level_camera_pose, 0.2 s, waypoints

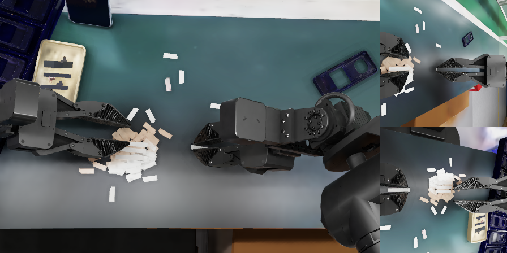R 57 814 119, -60 80 4, 5 -1 100, 5. L -60 803 136, 85 52 -4, -4 0 -100, 21. Camera 850, 5 98 18, 100 -5 0
R514703280440580504505499600005 L485701284585552496496500400021

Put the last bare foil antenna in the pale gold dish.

R513703279437578503505500600000 L488702282586551496496500400022
